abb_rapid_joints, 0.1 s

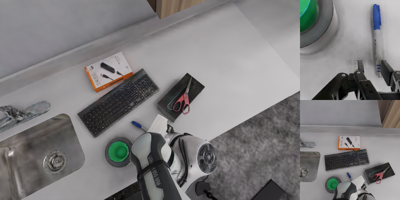R joints 10 -13 -43 -161 45 159 75, 367 -183 28, 38 22 -90, 50 -86 0, 30. Camera 302 -132 776, 28 -15 -95, -48 -88 0
MoveAbsJ [10.3,-12.6,-43.3,-161.0,45.2,159.3,74.9], vmax, fine, tool0;
g_MoveTo 30.3;

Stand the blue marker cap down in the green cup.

MoveAbsJ [11.7,-10.6,-44.6,-159.0,47.4,158.6,72.5], vmax, fine, tool0;
g_MoveTo 37.5;
